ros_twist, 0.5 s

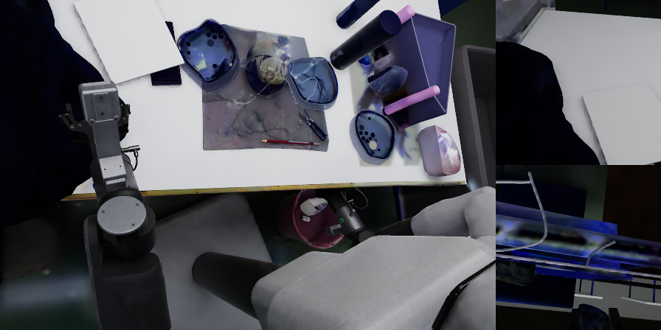R 163 -373 -142, 84 -17 -51, 13 98 -12, 23. L 467 215 185, 82 -12 -56, -14 -99 0, 70. Camera 261 277 849, 2 -40 -92, -38 -85 36

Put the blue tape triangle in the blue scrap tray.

right_twist: {linear: {x: 0.031, y: -0.049, z: -0.006}, angular: {x: -0.13, y: -0.11, z: -0.13}}
right_gripper: {position: 0.020}
left_twist: {linear: {x: 0.000, y: 0.000, z: 0.000}, angular: {x: 0.00, y: 0.00, z: 0.00}}
left_gripper: {position: 0.070}
